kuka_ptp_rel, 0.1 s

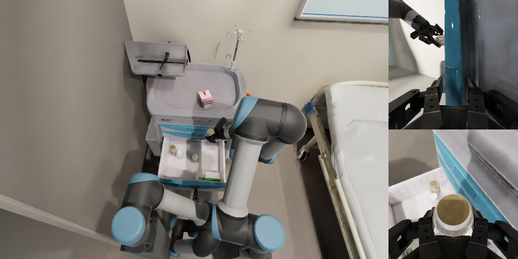R joints -191 -46 124 -185 -49 -65, 576 -65 -49, 35 60 -72, 86 -50 0, 48. L joints -276 42 75 -215 35 9, 313 3 -307, 82 0 57, 57 0 -82, 34. Camera -119 31 1008, 57 0 -82, 4 -100 3

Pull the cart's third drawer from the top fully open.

R: GRIP(8.3)
L: PTP_REL {A1 -0.20, A2 0.08, A3 -0.10, A4 -0.25, A5 0.03, A6 0.33}
L: GRIP(33.9)
